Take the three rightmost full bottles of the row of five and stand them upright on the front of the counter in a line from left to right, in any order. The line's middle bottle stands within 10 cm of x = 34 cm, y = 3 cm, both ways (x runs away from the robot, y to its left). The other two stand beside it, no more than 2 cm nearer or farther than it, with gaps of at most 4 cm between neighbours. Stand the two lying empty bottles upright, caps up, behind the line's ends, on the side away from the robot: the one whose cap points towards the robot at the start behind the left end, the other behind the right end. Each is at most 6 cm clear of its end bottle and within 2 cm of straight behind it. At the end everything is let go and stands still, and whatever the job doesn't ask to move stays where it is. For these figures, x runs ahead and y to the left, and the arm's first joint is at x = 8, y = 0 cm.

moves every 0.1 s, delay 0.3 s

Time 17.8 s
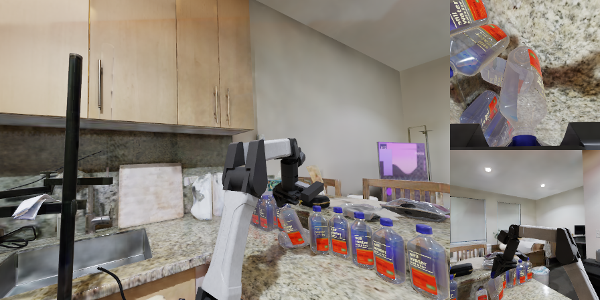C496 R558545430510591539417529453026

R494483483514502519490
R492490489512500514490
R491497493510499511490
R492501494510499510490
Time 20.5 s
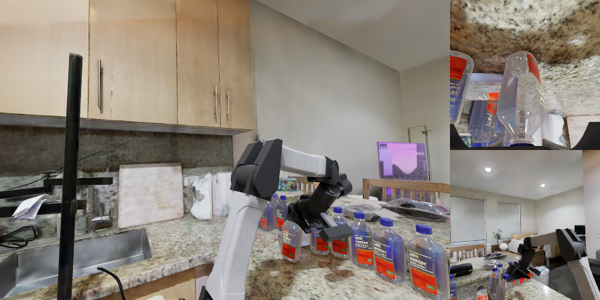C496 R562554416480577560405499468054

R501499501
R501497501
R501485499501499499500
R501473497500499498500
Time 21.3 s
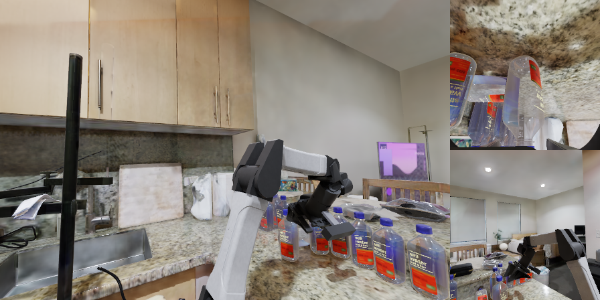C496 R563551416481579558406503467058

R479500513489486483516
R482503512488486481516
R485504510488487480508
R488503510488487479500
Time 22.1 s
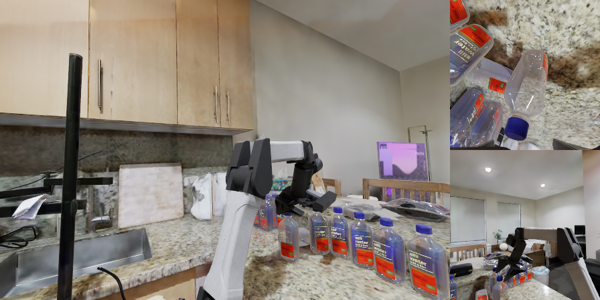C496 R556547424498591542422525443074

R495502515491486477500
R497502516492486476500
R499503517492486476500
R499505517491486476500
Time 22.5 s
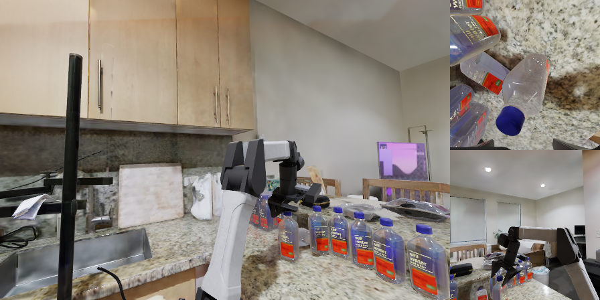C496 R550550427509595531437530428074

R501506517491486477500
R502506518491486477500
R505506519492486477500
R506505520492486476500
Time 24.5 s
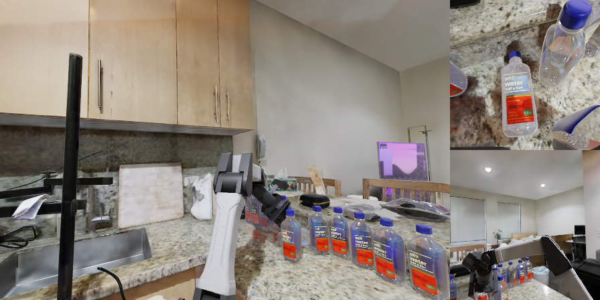C496 R558570443570570516518504402074

R503512506497495495500
R501511505497496496500
R499509503498498498500
R497506503
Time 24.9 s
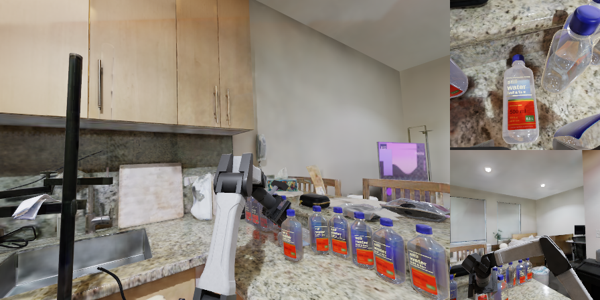C496 R560571444572567517523500403074

R496505503
R496504503
R496505503
R496505503
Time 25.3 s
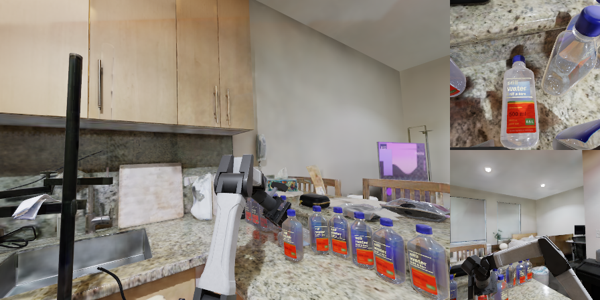C496 R561572444573566517524498403074

R497504502
R499503500
hold
hold
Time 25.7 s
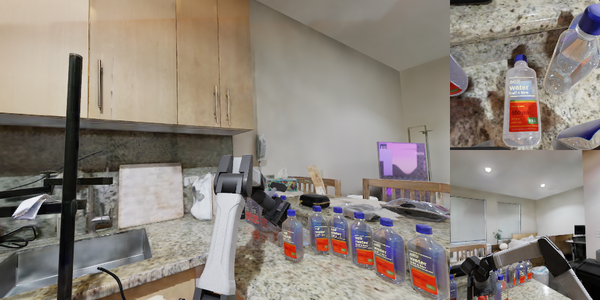C496 R560573445573566517525498403074

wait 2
R506507502
R511514503501499500500
R519522505
R523527506
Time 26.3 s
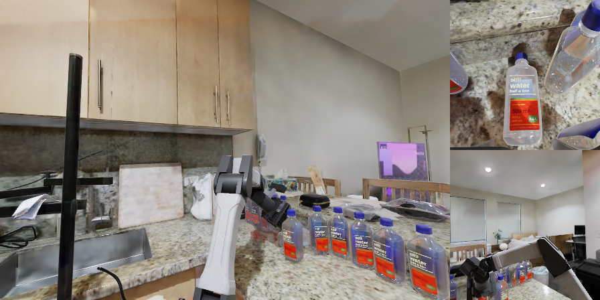C496 R560574446573566517525498403074

R527525507
R527521507
R521512508503499501500
R516505511504498501500
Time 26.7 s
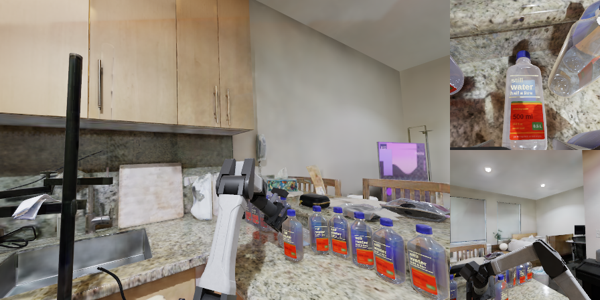C496 R562579447574565517526497403074

R511498512505498501500
R510496512505497502500
R509493511505498502500
R509492510505498501500
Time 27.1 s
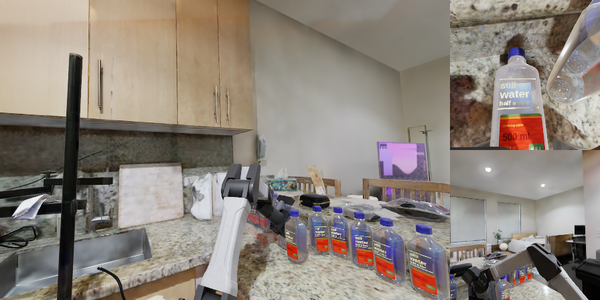C496 R569588446574565514524494403074

R507491509505499501500
R506492509505498501500
R505492508504499502500
R505492508504499502500
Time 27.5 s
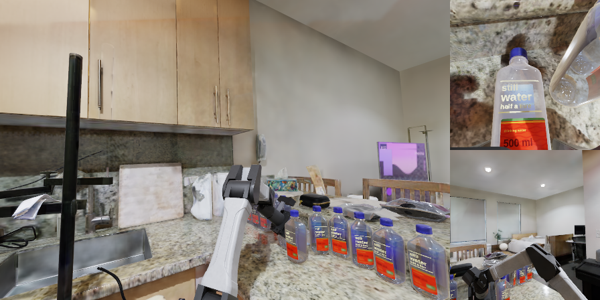C496 R570588447574565515525494403074

R504493506503499502478
R502497502502499501478
R500501499500499501491
R499501499499500501494
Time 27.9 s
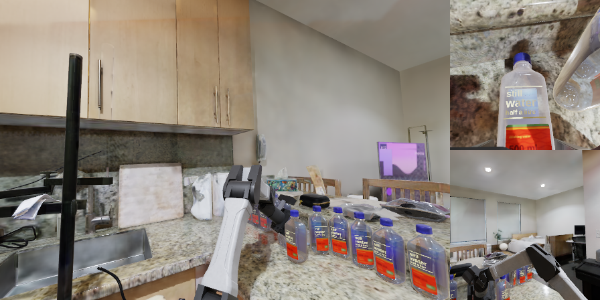C496 R571587449574565518526497403068

R499501499499500501494
R499501499499500501494
R497497498499500500504
R496493497
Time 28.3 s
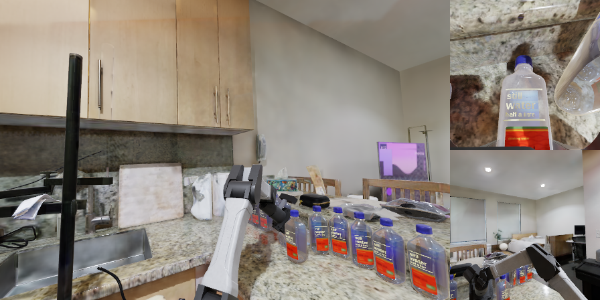C496 R572586449574565519526499403059

R493488496
R491483495
R490480495
R490477494
R491477495
R492478496
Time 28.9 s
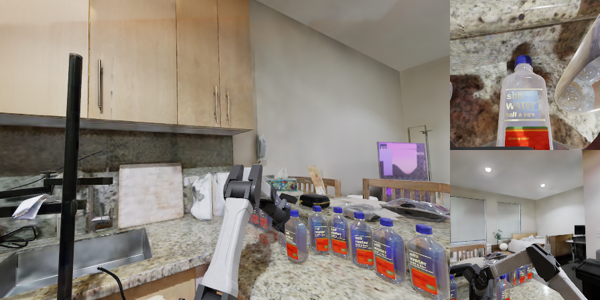C496 R572586449573566519526498404059

R492478497
R492478497
R492478497
R492478498
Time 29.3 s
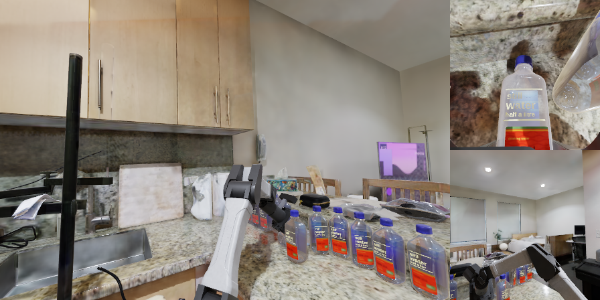C496 R571586448572567518526497404059

R494479499
R497482502504501498500
R501487502503501498500
R503495501
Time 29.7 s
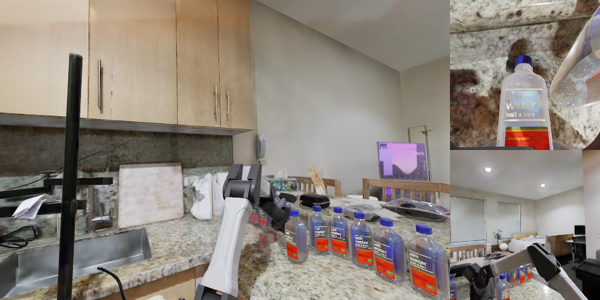C496 R569584447572568517527495404059

R503501500
R503503500
R503503500
R503503500
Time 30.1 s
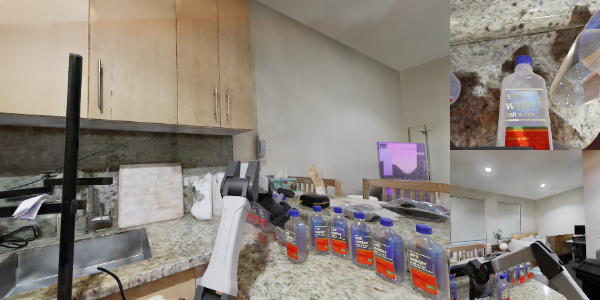C496 R568580448572566519527498404059

R502503501
R502503501
R502503501
R502503501
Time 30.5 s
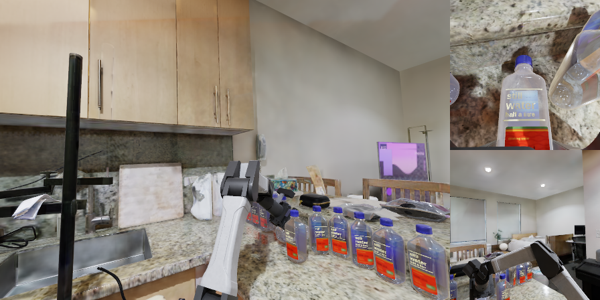C496 R569580448573566518526498404059

R501503501
R501503501
R501503501
R501503501
R501504500
R501504500
R501504500
R487502503
R474499506
R460498503500501501500
R449497499499502501500
R447496491498503502500
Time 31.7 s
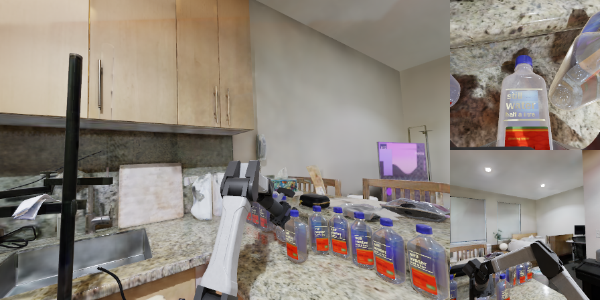C496 R569579448574565518526498403059

R450495479497504502500
R453491471498505502500
R456486469499506502500
R456483470501506501500
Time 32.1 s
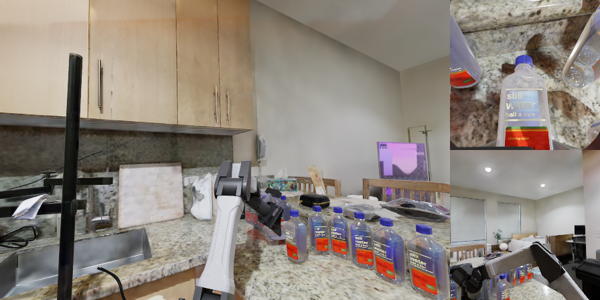C496 R555580453573565519527499404059

R455485470501506501500
R455490467500505501500
R457492464499506502500
R459494461499506502500
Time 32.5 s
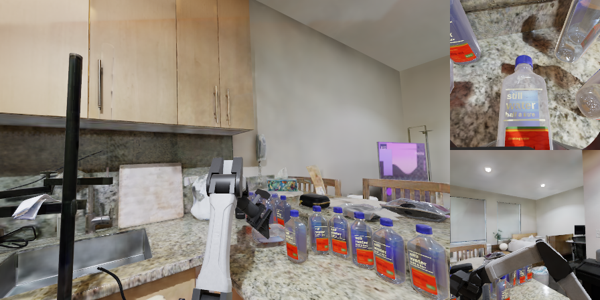C496 R541580448573567516523499403059

R461493459499507501500
R464493455500508501500
R467493451500509501500
R471493449500509501500
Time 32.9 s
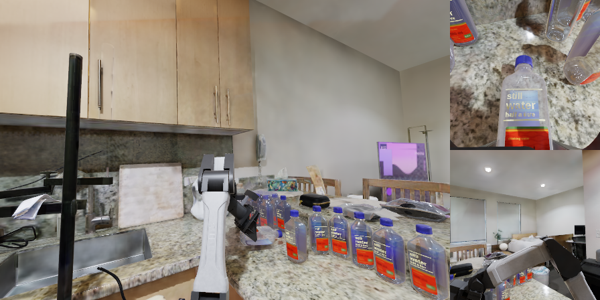C496 R528580442572568514520499402059

R482493445499511500500
R491493442499512499500
R497493444499512499500
R508494445499512499500
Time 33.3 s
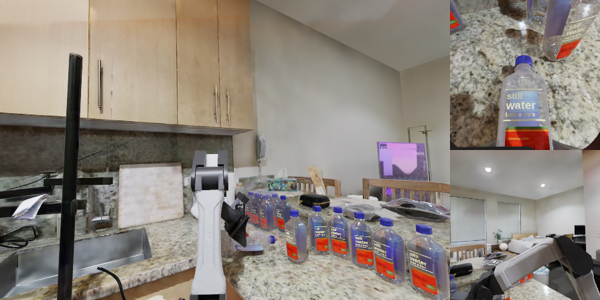C496 R517580432572568510513500401059

R515494448499512498500
R521495449499512498500
R530496451498512498500
R535497453498512498500
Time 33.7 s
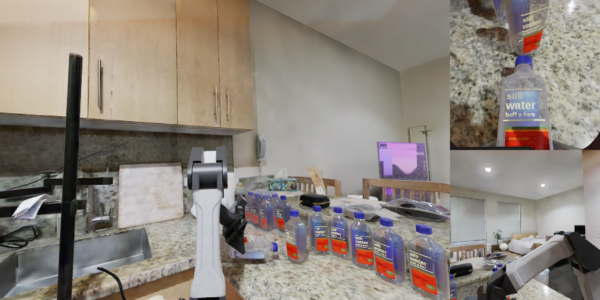C496 R516580418573568502502500400059

R534498458498511497500
R522497470499507498500
R517501478500504498500
R515503481500503498500
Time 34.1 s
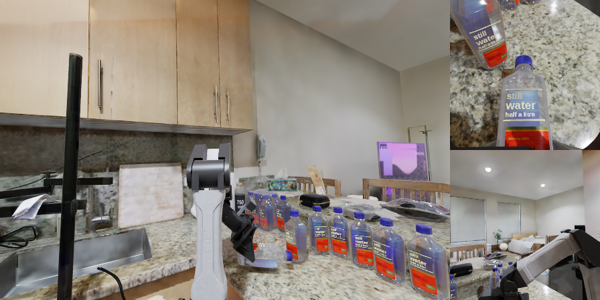C496 R525580405574567491489499401059

R516505480500503499500
R515504481500503499500
R510501486
R505501490
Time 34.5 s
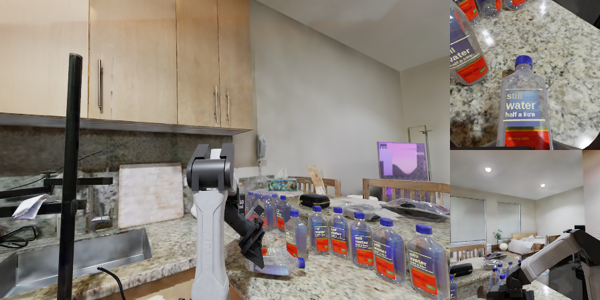C496 R531582400574566485482498402059

R502503492
R501505491
R501506491
R502506491
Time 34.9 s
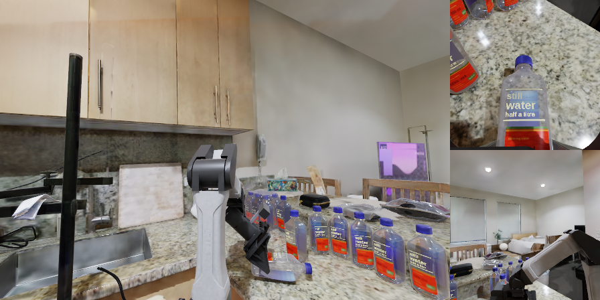C496 R534584397574566483479498402059

R502506491
R502504491
R500503491
R499503490
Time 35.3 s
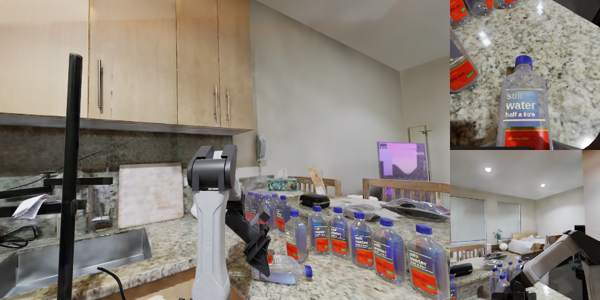C496 R534586397574565484480499402059

R499503490
R499503489
R499503489
R498503490
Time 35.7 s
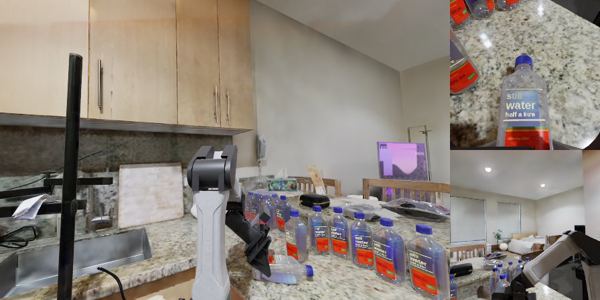C496 R534586398575565485480500402059

R498503491497500501500
R497503493497500501500
R497503495497500501500
R497503495497500501500
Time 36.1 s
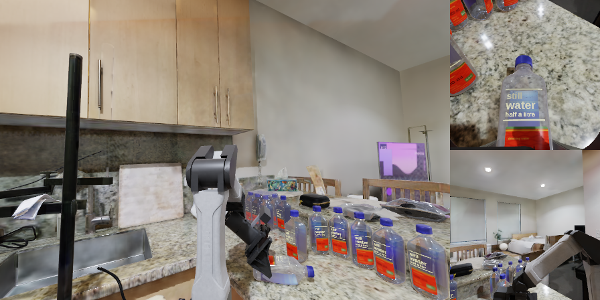C496 R535586396575564485480501402059

R497502495
R498502495
R498502496
R498502497
R498502497
R498502497
R499502498
R499502498
R499502499
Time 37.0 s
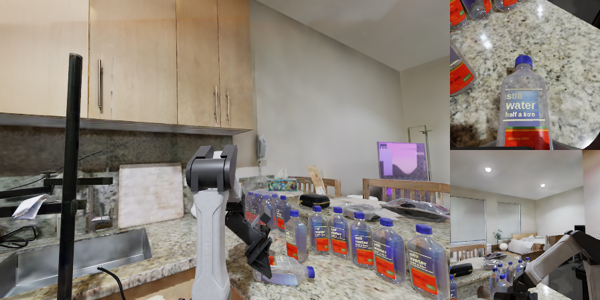C496 R535586396575564484480500402059

R499502499
R499502499
R499502500
R499502500500500501516
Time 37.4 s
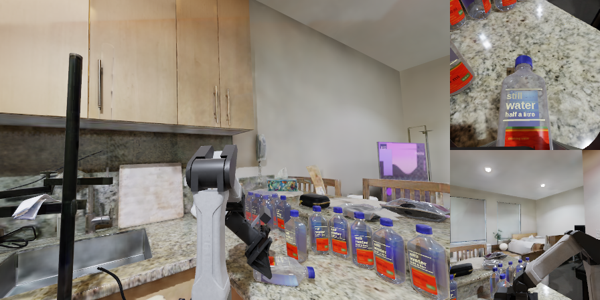C496 R535586395575564484480499402059

R499502500500500501516
R500502501500500501511
R501498507
R502496510505500499500
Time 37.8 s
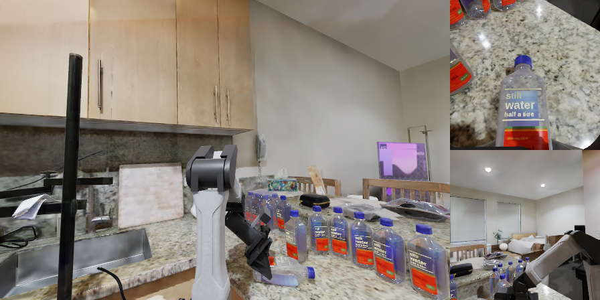C496 R534587394575564483480497402069

R502495510505500499500
R503495510505500499500
R503495510505500499500
R499482511505500499500
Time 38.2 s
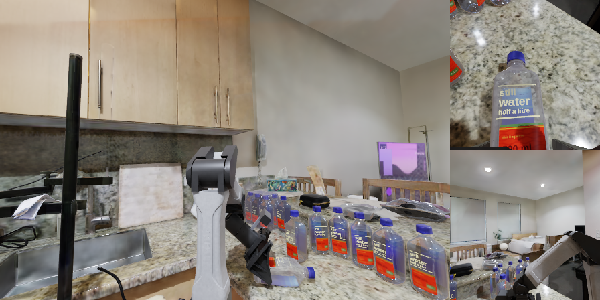C496 R533588392574565481480494402073

R495469510504500499500
R498460507504500503500
R499458500503500507500
R507463493503499514500
R514469489503498520500
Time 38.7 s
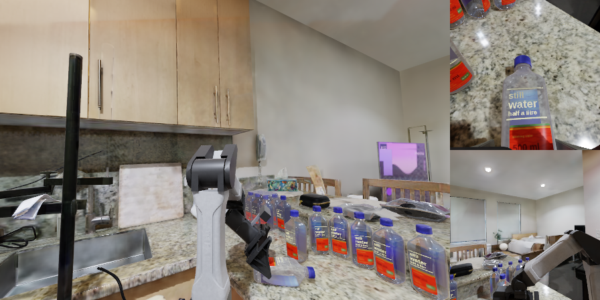C496 R534584396574565483479498402073

R520478487503497524500
R518485490504494526500
R515490493506492527500
R513493494507490527500
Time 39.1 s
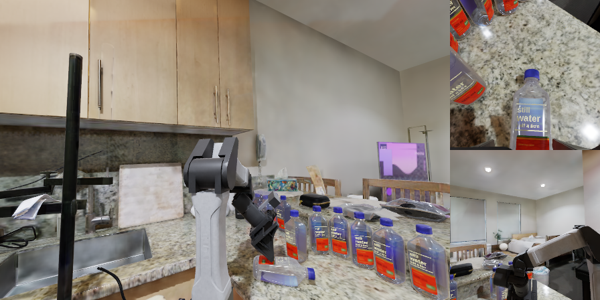C496 R539574397565575487476503403073

R513498494507490527500
R512504493506489528500
R511508491507489529500
R510507490508489529500
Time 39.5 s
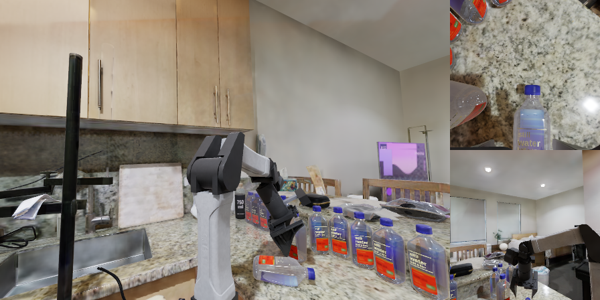C496 R549569395546588495476508403073

R509506489510490528485
R508504489510490526485
R500503492508491521495
R496503493507492519506
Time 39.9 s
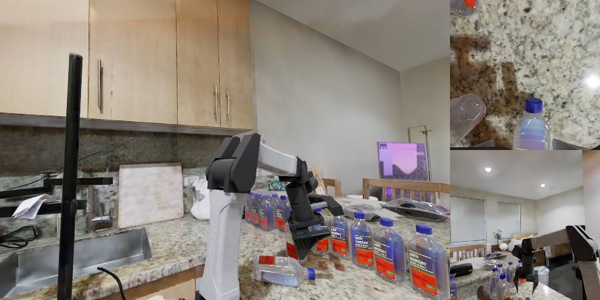C496 R558571392523597506477511403068

R495502493506493517500
R497502493506494516500
R499503491505496514500
R497502491503497511500
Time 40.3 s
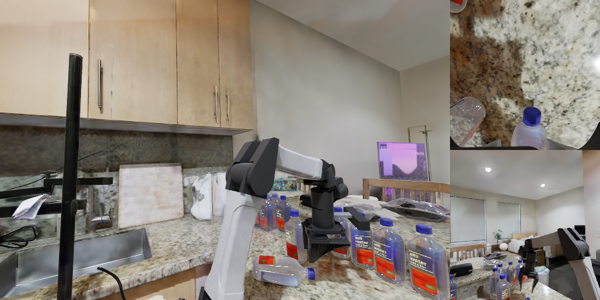C496 R563572390505599516480517404057

R496501493502497510500
R497500494503497510500
R499501493503497510500
R500503491503498511500
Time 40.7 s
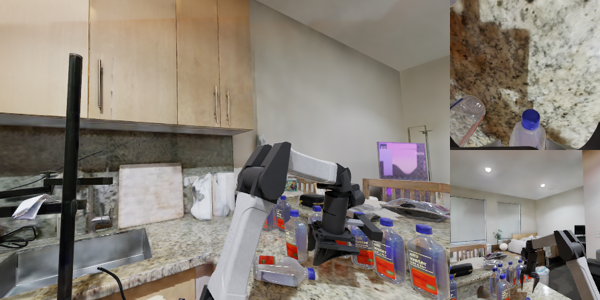C496 R565573388495597522480521404057

R497503492501498509500
R494501495500498507500
R492500496499498505500
R493499497499499504500
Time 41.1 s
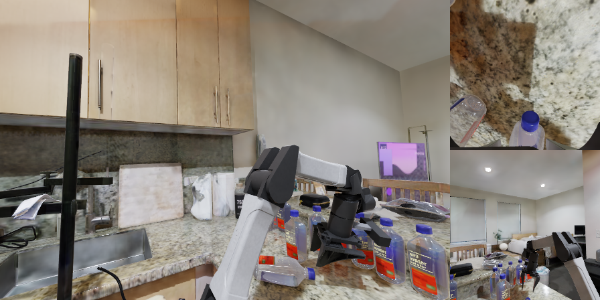C496 R567574387488596526480524405057

R494500497499499504500
R495500497499499503500
R496500498499499503500
R497501498
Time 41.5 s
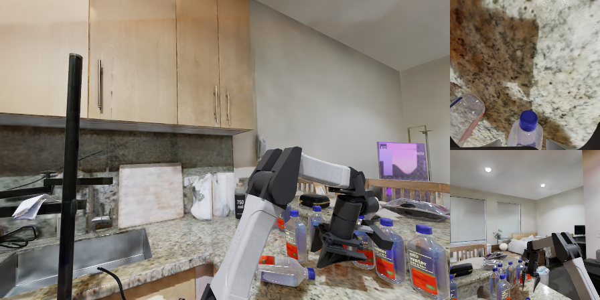C496 R566574387486595527480524405057

R499501499
hold
hold
hold
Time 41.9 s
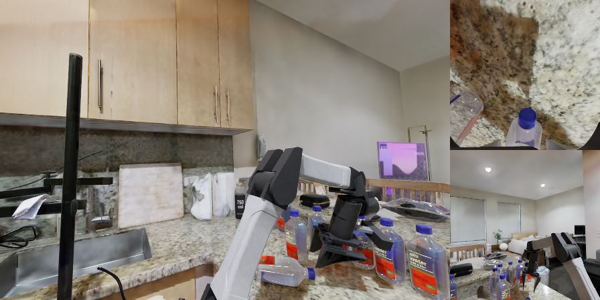C496 R565574386484595526481523405057

hold
R497514502499504501500
R492528503498508503500
R488541506497508504500
R491542510498507502500
R500531512500506498500
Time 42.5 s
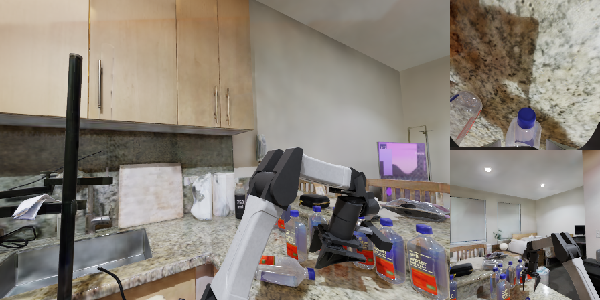C496 R565575386482595525480522404057

R503523514501504496500
R502520512501502497500
R500517510
R498516508
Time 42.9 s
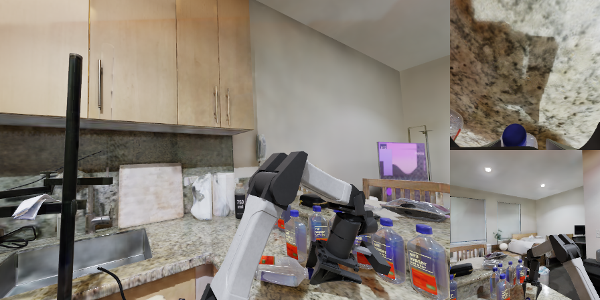C496 R561585386478595524473518405057

R496513507
R496511506
R496509506
R496509506
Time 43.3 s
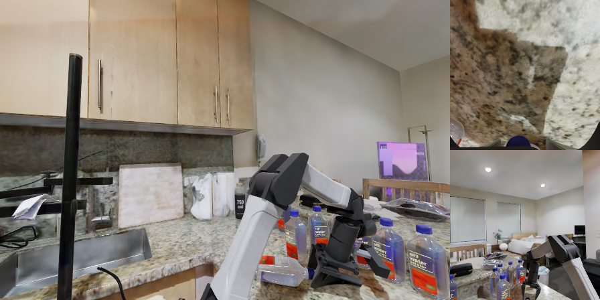C496 R562588387480595525473519406057

R495509506
R495509505
R496507504500501500460
R499503503500501499460
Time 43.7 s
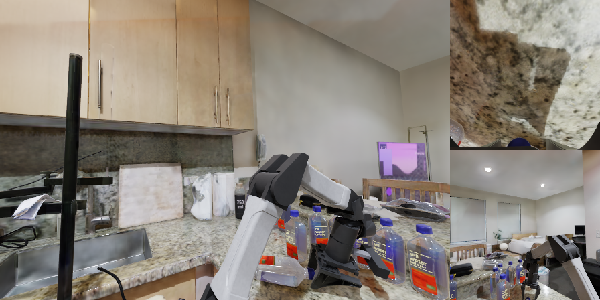C496 R562589388481595525473519406057

R501501501500501499460
R501500500500500499474
R501500500500500499474
R501500500500500499474
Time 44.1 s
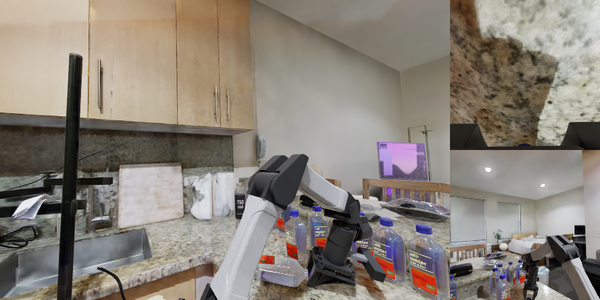C496 R561591389480595525472519406027

R501495500
R501490500
R501484500
R501477500
R501474500
R502471500
R499475498
R497479497
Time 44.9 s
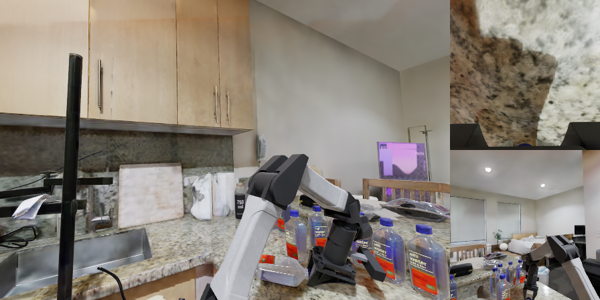C496 R561590389481595525472519406027

R496481497
R497482497
R498482498
R498482498
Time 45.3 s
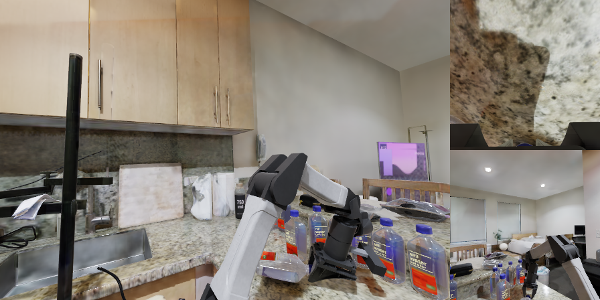C496 R562588389481595525472519406027

R499483498
R500486499
R500491499
R500496499
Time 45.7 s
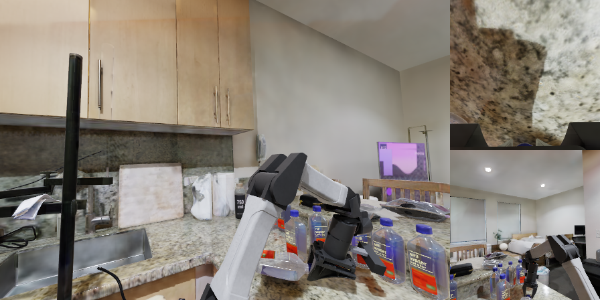C496 R562587389480595525472519406027

hold
R500502499
R501502499
R501502499
